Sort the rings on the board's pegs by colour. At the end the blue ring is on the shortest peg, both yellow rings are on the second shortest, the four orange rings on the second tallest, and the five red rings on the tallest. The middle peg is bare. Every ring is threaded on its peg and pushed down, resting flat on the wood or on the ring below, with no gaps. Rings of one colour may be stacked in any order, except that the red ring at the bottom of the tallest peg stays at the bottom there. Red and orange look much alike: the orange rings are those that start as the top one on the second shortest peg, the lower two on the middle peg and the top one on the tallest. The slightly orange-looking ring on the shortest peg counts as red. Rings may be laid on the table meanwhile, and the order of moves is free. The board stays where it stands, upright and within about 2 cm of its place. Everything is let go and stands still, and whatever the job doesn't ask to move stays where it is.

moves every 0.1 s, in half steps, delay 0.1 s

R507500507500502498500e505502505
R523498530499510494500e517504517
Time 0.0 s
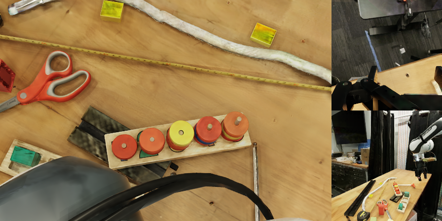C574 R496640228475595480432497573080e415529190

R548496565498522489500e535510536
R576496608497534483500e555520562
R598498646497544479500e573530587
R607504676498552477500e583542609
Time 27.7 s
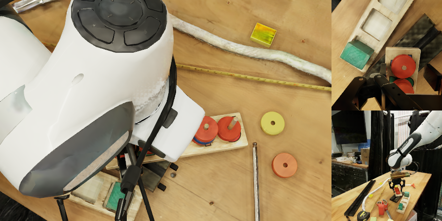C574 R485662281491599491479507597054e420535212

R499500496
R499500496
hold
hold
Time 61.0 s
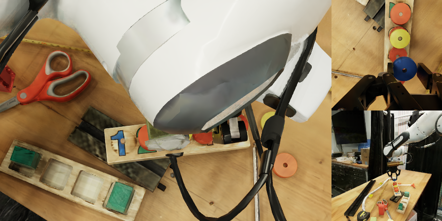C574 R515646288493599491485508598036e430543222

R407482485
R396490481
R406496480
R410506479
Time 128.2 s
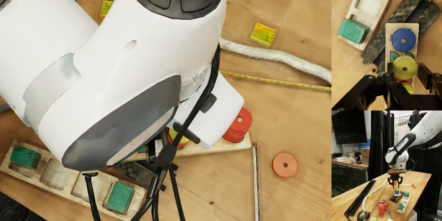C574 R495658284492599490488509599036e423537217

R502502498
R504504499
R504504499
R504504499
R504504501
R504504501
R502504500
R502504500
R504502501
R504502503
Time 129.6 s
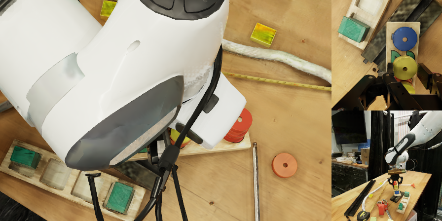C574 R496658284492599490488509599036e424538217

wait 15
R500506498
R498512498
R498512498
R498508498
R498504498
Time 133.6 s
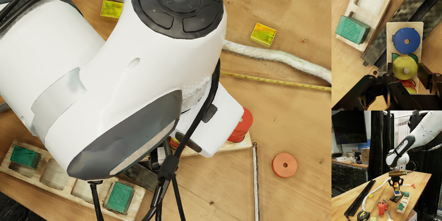C574 R496662283492599490488509599036e424538218

R500508500
R500506500
R500504500
R502504500
R502504500
R502504500
R502504500
hold
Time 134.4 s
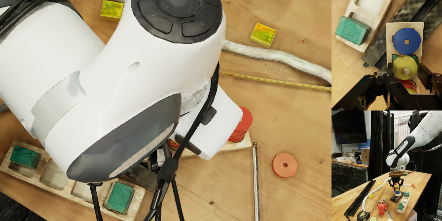C574 R496663283492599490488509599036e424538218

hold
hold
hold
R502500502500500498518
R502500502500500498518
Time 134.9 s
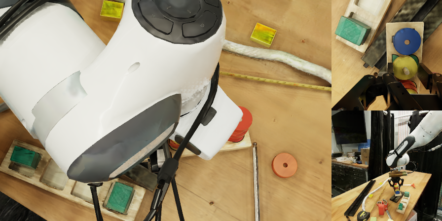C574 R496663283492599490488509599036e424538218

R502500502500500498518
R500500502500500500511
R502488502
R502478502
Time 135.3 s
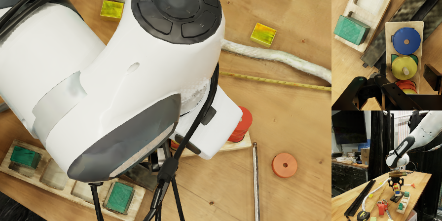C574 R496663283492599490488509599054e425539218

R511456506
R517436507
R534440506498496502500
R542452503
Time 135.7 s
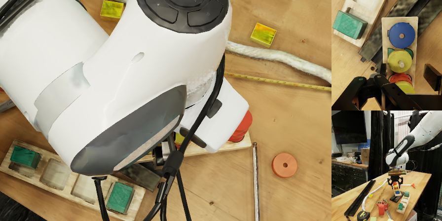C574 R497661285493599491488508599054e425538218

R547470498496494501500
R545484497496494501500
R537494498496496501500
R522504500496496501500
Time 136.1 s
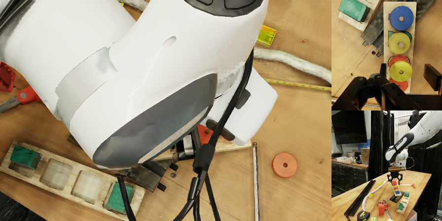C574 R504655286493599492486507599054e426539218

R511510498
R502514498
R500514498
R500514498
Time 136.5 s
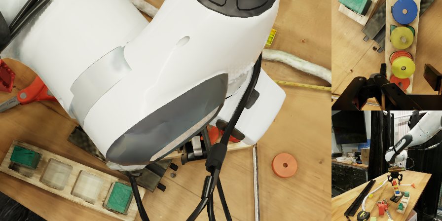C574 R506657285493599491485508598054e428541220

R500514500
R502508500
R502504500
hold
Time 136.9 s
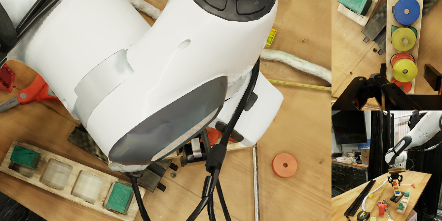C574 R506659285492599490484509598054e428541221

hold
R502496500
hold
hold
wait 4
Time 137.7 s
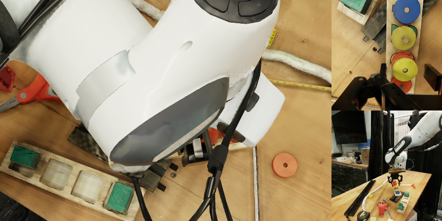C574 R506659285493599490484508598054e428541221

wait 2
R498498500498500502469
R498498498498500502469
R498500498498500502471
R496500497498500502480
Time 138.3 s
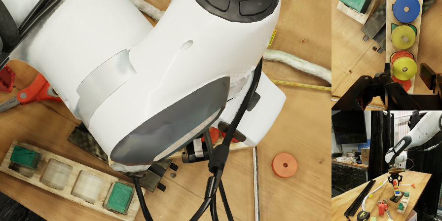C574 R506659285493599490484508598040e428541221

R496500497498500502487
R498500498500500500487
R498502498500500500487
R500502498
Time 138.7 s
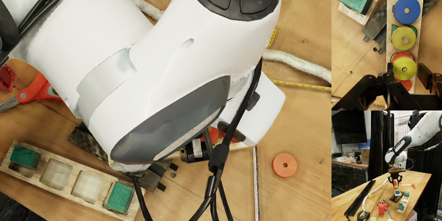C574 R506659285492599490484509598036e428541221

R500496500498500502490
R500492500
R502482500
R504476503
R504466503
R503460505
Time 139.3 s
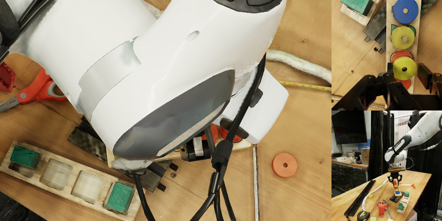C574 R506657285491599489484509598036e428541221

R503454505
R504452503
R492454499
R482460497
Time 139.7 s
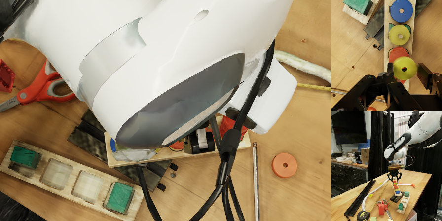C574 R507651286491599489484509598036e428541220

R461476492501502496490
R446490485
R450498482
R461514479499504494490
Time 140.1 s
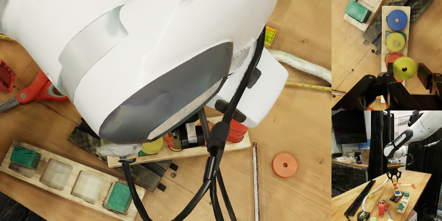C574 R503648287490599490483508598036e426539218

R475526480501504492490
R483532481501504492490
R486532484499504492490
R488524488499504492490
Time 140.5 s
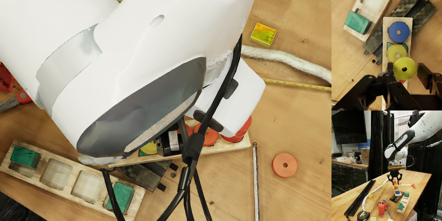C574 R498652285489599490483508598036e424538217

R491516490501504492490
R495514493501504492490
R497516493501504494490
R497516493501504494490
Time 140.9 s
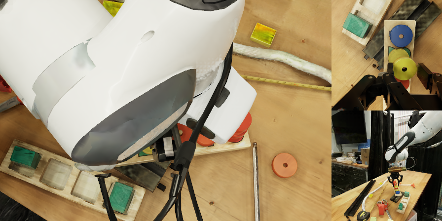C574 R497655284490599490483508598036e424538217

R497518495501504494490
R498514498501504494490
R500510498501502494490
R500508500501502494490
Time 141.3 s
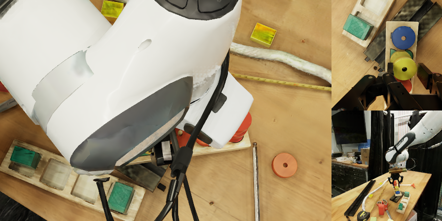C574 R496656284489599490483509598036e424538217

R502506500501502494490
R502506500501502494490
R502506500501502494490
R500506500501502494490
hold
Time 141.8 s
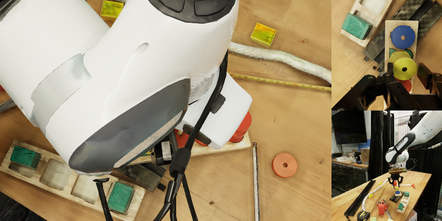C574 R496657284491599490484508598036e424538217

hold
R499494496
R501494496
R501494496
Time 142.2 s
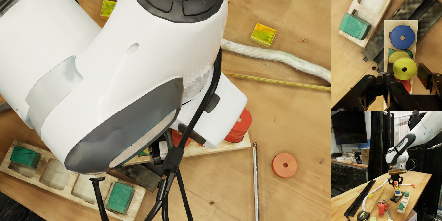C574 R496658284492599490484509598036e424538217

R500496498
hold
hold
hold
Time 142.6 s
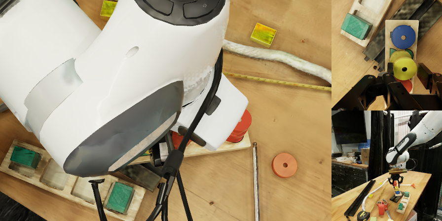C574 R496657284492599490484508598036e423537216

hold
hold
hold
R498502498
R499504496
R499504496
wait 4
R500506500
R498512500
